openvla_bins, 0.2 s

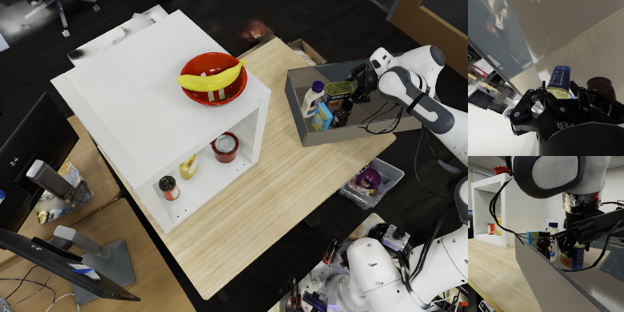R 427 -251 1252, -48 12 87, -3 99 -15, 64. Camera 1078, 1 -45 -89

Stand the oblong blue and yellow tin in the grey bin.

128 131 134 128 129 130 76
